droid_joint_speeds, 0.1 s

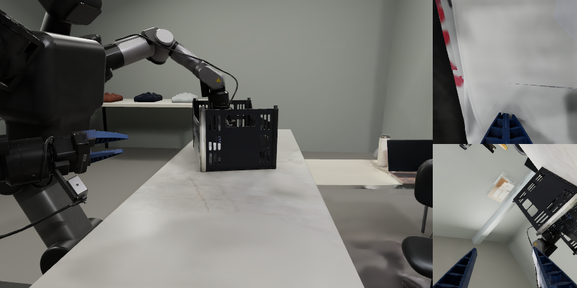R joints 114 -126 -41 -133 -70 -75 19, 262 -173 180, 74 67 3, -49 57 -66, 60. L joints 77 143 48 -70 -50 -49 -11, 423 479 43, 11 3 -99, -95 -27 -12, 0. Camera 590 -854 337, -14 97 -21, 99 15 0

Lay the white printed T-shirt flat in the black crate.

[0.00, 0.00, 0.00, 0.00, 0.00, 0.00, 0.00, 0.41, -0.03, -0.02, 0.00, -0.01, -0.01, -0.02, -0.01, 1.00]
